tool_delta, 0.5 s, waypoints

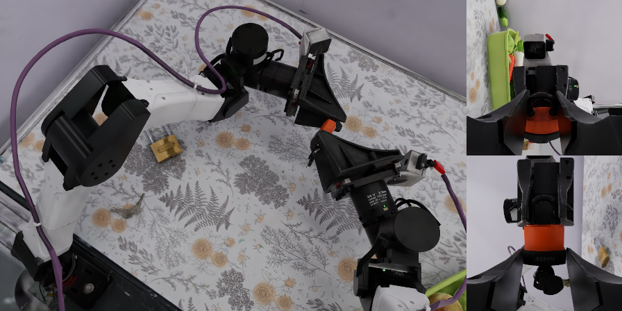R 147 565 229, -29 0 96, -1 100 -1, 48. L 173 566 275, 93 -1 -36, -1 -100 2, 32. Camera 762, 0 94 34, 100 0 0

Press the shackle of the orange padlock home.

R495499496500499498456 L504501499502501502468
